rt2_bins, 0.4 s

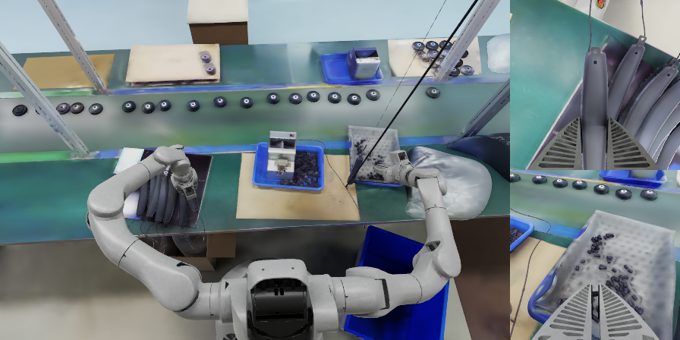R 601 -530 74, 62 17 -77, 26 -97 0, 9. L 518 339 85, 12 10 -99, -38 92 5, 40. Camera -95 39 1341, 49 0 -87, -4 -100 -2

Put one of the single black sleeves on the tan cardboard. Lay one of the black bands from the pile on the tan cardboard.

0 103 132 132 128 127 130 254 126 89 127 122 124 152 186
